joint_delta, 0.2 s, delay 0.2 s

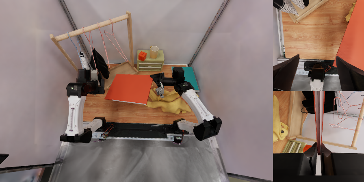R joints 19 66 63 -23 -55 -111, 289 -80 342, 22 94 -26, 7 25 97, 8. L joints 0 58 85 -80 0 0, 190 304 300, 60 1 -80, 0 -100 0, 87. Camera -195 11 954, 51 2 -86, 3 -100 -1

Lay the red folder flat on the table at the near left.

R557568427635472495492 L500500500500500500501
